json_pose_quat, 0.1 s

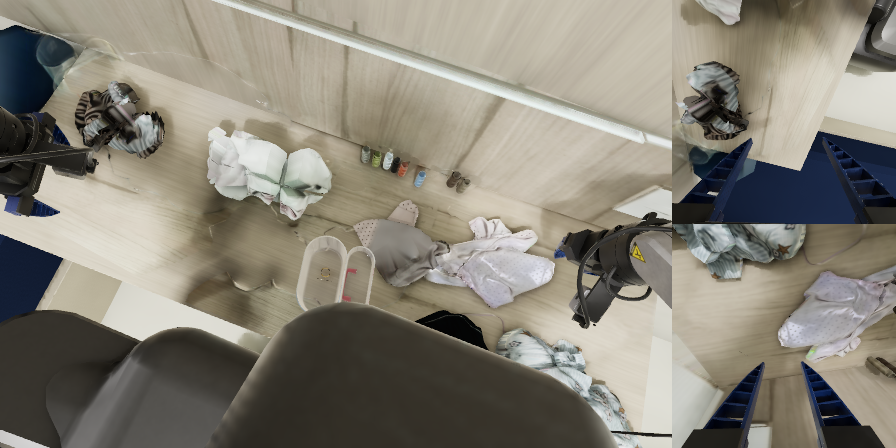R 413 -324 94, 10 2 -100, 12 99 3, 52. L 203 561 168, 0 0 -100, -96 -28 1, 101. Camera 120 20 906, 24 9 -97, 36 -93 0
{"right": {"position": [0.413, -0.324, 0.094], "rotation": [0.048, 0.061, 0.997, 0.013], "gripper": 0.052}, "left": {"position": [0.203, 0.561, 0.168], "rotation": [0.002, 0.799, -0.601, -0.001], "gripper": 0.101}}

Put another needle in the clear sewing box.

{"right": {"position": [0.421, -0.353, 0.086], "rotation": [0.056, -0.014, 0.998, 0.014], "gripper": 0.042}, "left": {"rotation": [0.002, 0.799, -0.601, -0.002], "gripper": 0.102}}
